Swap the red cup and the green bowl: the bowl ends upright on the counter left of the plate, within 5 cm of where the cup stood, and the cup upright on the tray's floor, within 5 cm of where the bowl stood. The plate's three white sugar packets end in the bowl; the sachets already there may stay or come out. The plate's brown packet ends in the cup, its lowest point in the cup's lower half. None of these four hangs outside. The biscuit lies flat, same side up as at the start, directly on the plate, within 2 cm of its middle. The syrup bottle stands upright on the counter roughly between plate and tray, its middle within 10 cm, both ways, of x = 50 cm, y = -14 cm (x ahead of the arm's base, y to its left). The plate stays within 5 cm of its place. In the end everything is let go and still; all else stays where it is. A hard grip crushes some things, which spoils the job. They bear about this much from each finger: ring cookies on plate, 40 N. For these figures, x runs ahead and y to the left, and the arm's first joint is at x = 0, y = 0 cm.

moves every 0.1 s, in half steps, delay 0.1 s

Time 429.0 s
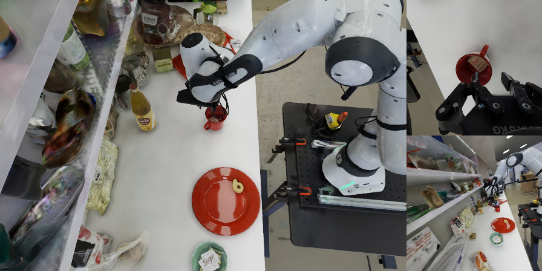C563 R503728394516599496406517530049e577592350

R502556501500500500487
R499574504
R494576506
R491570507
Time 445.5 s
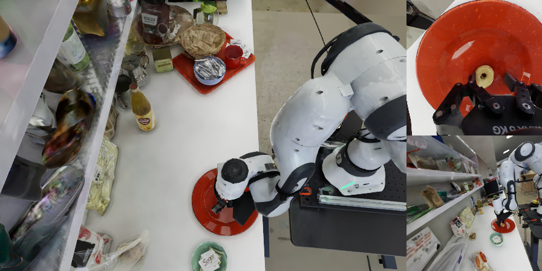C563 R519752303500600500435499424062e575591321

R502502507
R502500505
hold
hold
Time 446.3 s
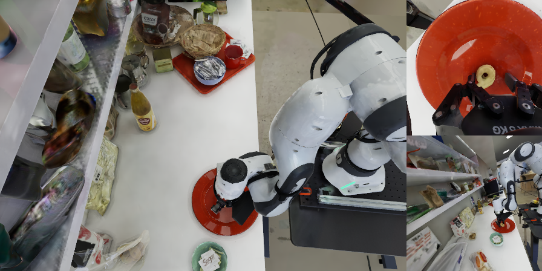C563 R519752303500600500434500425069e575591321

R504430508
R492406527502496505500
R483390547505494510500
R465382585510488520500
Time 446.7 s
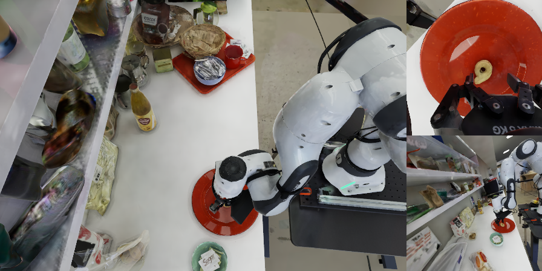C563 R516746304499600501434500425072e579588322

R452380617515482524500
R444380637519478530500
R439380640519476530500
R436382636518474532500
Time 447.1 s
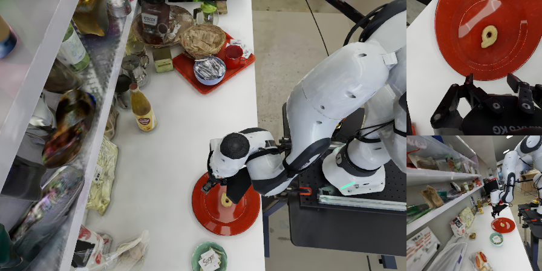C563 R506730321487599507438498421072e589581326

R432384629518474534500
R430386630519472535500
R427386631519472535500
R422386634519472535500
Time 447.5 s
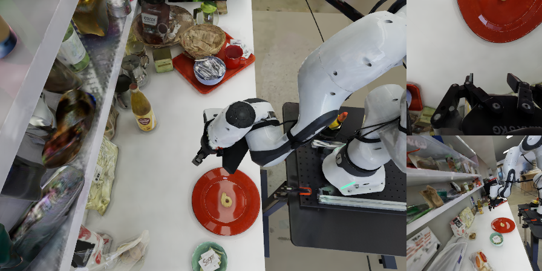C563 R495714342470594515447496415072e596577331

R418386634519474535500
R416386633521474535500
R414388633521472535500
R406392630524472534500
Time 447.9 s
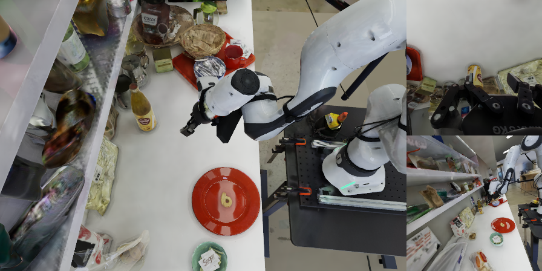C563 R482697362452586519456495410072e599576336

R399398627523472536500
R377420607520478528500
R356444588513482522500
R351470559507486515500
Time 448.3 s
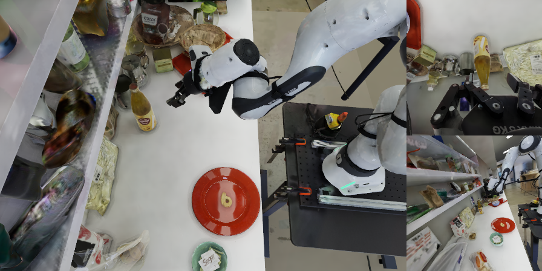C563 R469682381438576522466499406072e598577343

R353492536503490510500
R384506520502494505500
R409508512501494503500
R442504507
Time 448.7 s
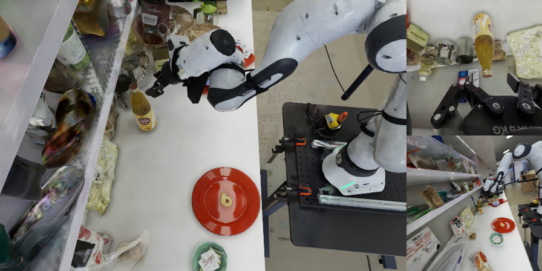C563 R452679386434572521469499405072e589583349

R464500506
R481498506
R489496507
R492496505
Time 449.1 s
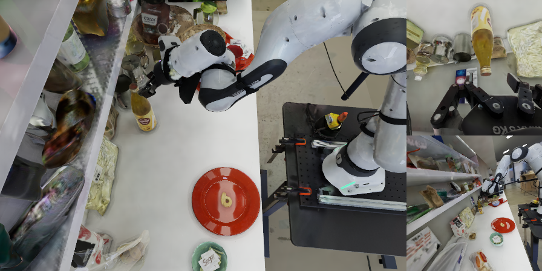C563 R447680386434572520469499405072e585586351

R494498504
R494498504
R497500503
hold
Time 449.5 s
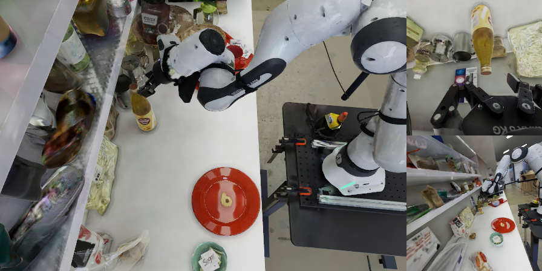C563 R446680387433572520471499404072e585586351

hold
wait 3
R488512504
R475524506
R462534510
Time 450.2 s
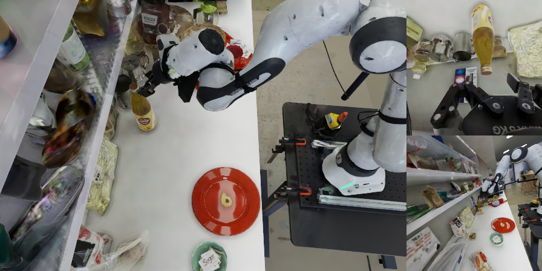C563 R446680387433572520471500404072e584586352

R455542512
R453544513
R453544513
R457538512
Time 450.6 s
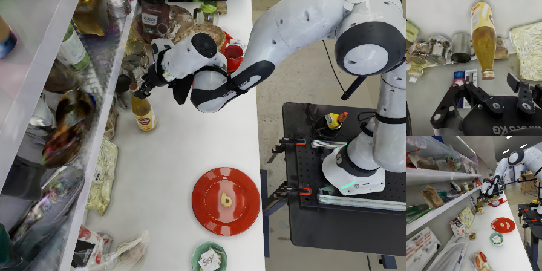C563 R441686388434572519471499404072e579591354

R462530512
R472518507
R481508506
R489500502
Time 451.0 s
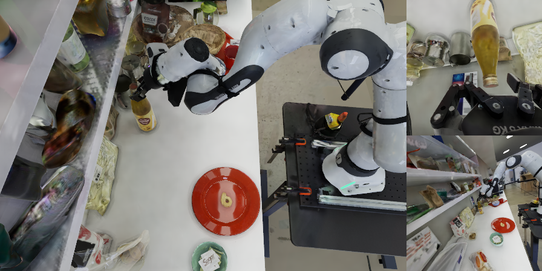C563 R437691390434572519471498404072e575596356

R493496502
R496496501
hold
hold
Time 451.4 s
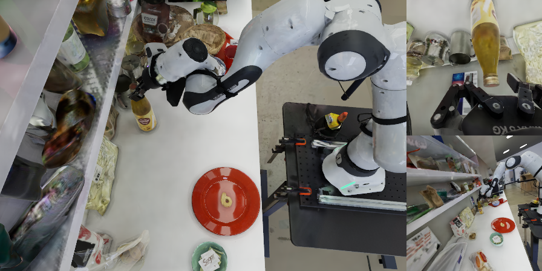C563 R435691390433572519471499404072e574597356

hold
hold
hold
hold
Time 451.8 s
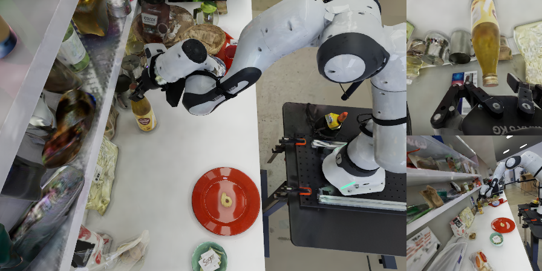C563 R435691390434572520471500404072e573597355

hold
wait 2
R500500500499502502460
R500500500499502502460
R501500498500502500460
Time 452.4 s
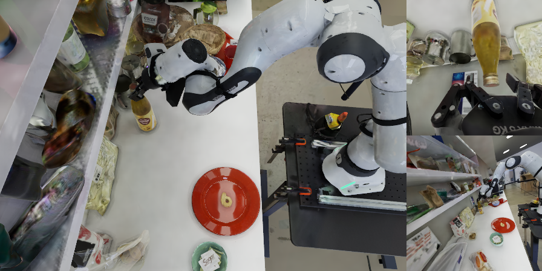C563 R435691390433572520471500404064e573597355

R501500498500500500460
R501500498500500500460
R500500500500500500460
R500500500500500500468
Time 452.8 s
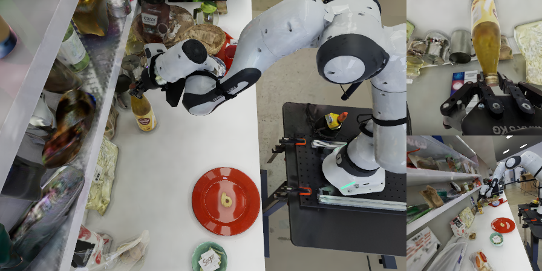C563 R435691390433572520471500404032e573597354

R501500498500500500469
R501500498500500500469
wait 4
R503480499
R503460499
R503430499
R504402499
R514380497
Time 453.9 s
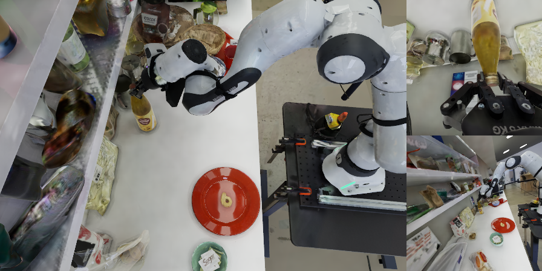C563 R435691390434572520471500404031e573597354

R524360498
R553360494
R583370487505500504490
R619394477
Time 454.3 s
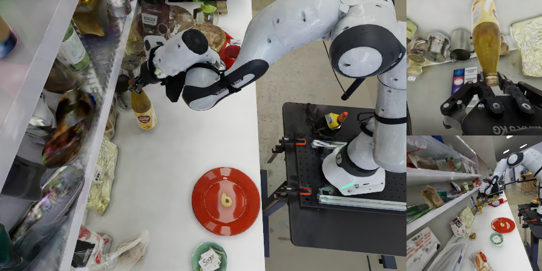C563 R438682389434573520469498405031e579591354

R645412469
R660424464
R665430461504498506490
R666430464506498506490
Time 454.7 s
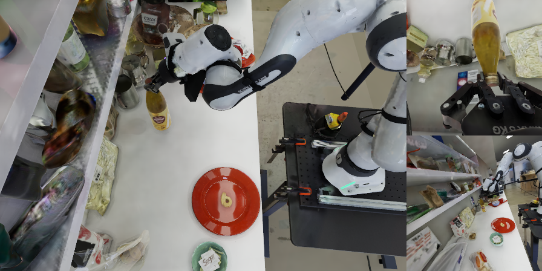C563 R455678385436575519468497405031e591582349

R663430465510498508490
R649432471514500507490
R620432479514498507490
R618430479512498509490
